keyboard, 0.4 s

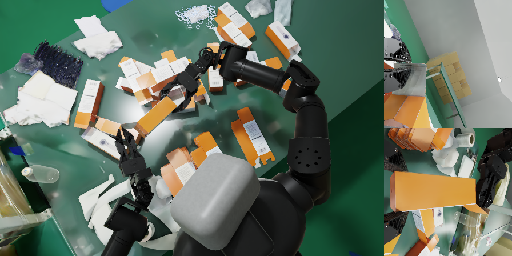R -101 882 356, -66 52 -55, -72 -22 65, 60. L -257 811 229, -36 -6 93, 85 38 35, 7. Camera 1091, 0 96 29, 100 0 0

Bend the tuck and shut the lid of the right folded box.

R> a2 r1 s3 x14 L> a4 r3 s2 k7 e16 l2 z55
